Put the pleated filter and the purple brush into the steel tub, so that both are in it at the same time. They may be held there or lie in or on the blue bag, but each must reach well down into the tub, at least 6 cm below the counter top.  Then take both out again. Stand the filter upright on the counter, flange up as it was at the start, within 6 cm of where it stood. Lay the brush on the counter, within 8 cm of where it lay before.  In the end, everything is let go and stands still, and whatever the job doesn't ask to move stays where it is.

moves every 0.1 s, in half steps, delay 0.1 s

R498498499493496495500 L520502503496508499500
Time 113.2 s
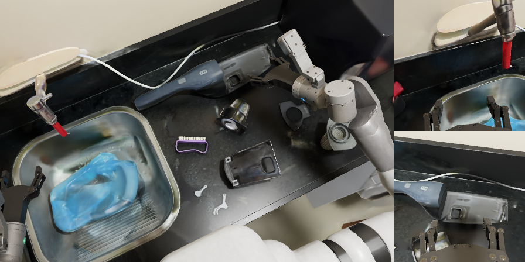C570 R539698369449556565578498563073e625688272 L389703300485528595599501515073e435720177

R495496496487490489500 L538504505492516497500
R496488501481486481500e524378553 L553506506490522499500
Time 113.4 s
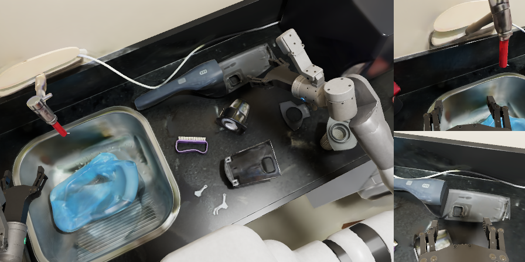C570 R539699368449560561576499565073e626685274 L391703300489530595599500512073e434720177

R496488501478484479500e526298552 L561506509490526499500
R506486506480486474500 L564506510490526499500
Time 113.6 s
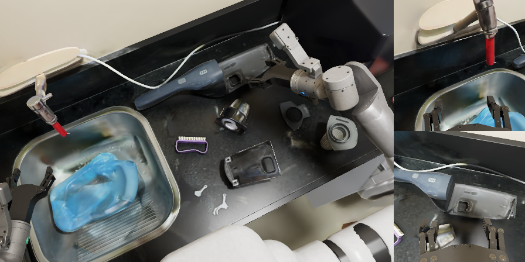C570 R536698367448567552572501570073e628673279 L397704301497534594600500504073e431718176

R515492505480486472500 L562506510487526500500
R496482494478478477500e470450553 L562508510487526500500e452468498
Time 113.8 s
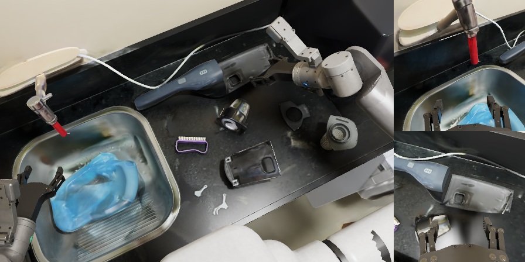C570 R539699367453575546570499572073e628662283 L404705302506537593600499494073e427716176

R515478495477474470500e471382547 L562508510489526500500e449464499
R523482495480480472500e476386536 L534508506493516502500
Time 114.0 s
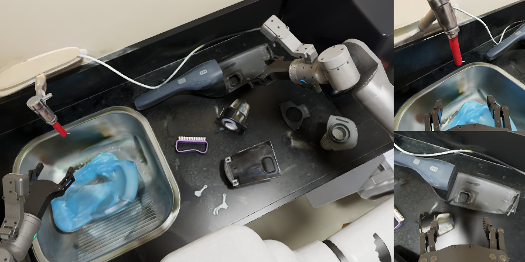C570 R537699367452578541566501575073e626662287 L410705303515541590599498485073e423713176

R558484493478478467500e484380520 L536506506493516502500
R591488488477476462500e491384507 L550508509489522500500
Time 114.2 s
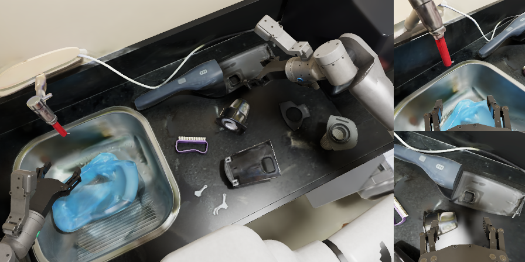C570 R535699365452580536562501578073e625659289 L414706303520544588598498479073e419710176

R624492487479478463500e505406485 L562510511487528502500
R650496483482482466500e518430466 L559512513488528504500
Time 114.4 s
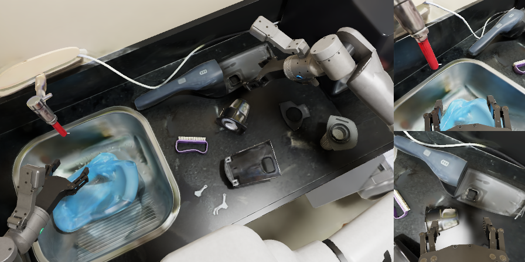C570 R535700364454583531557501582073e624656290 L420707304527547584596497471073e415708178

R664500480484486473500e531464449 L559512513487528506500e447454530
R662506475487490483500e537498437 L560512515487528506500e447450536
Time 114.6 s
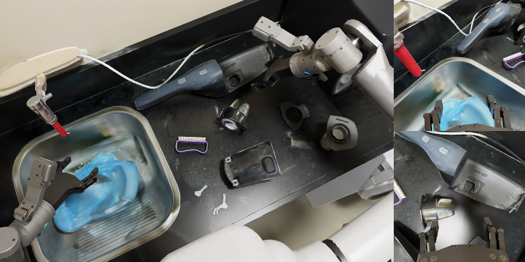C570 R542700364459587527552499585073e625653289 L426709305535551578592497461073e411704181

R637510472492494493500e538530435 L556512516487528508500
R607516474496496501500e532546441 L558512516487530506500
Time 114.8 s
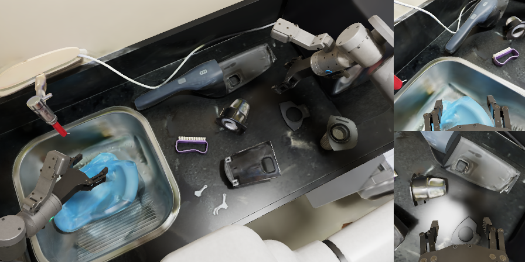C570 R556701362462590523549499587073e628653284 L433710307541556572588496452073e405699185

R577516481501498504500 L557512518488530509500
R560510487504496508500 L557514520490528509500
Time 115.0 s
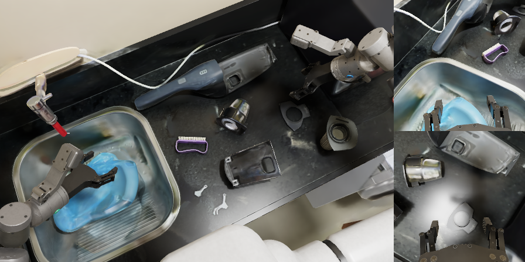C570 R566703359462590521548500588073e631657278 L439712308548560564582496443073e402697191

R562512486504496508500 L558512521490528509500
R567514486502498507500 L558514523490530509500e483474579
